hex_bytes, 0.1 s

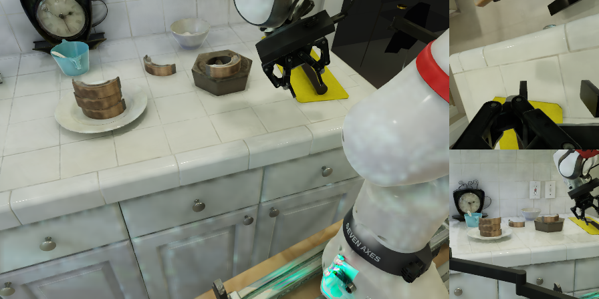R 188 416 648, 47 88 -2, -88 47 -7, 60. Camera 714, 1 69 73, 100 -1 0

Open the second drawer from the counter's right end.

9078D37F38F480273F506
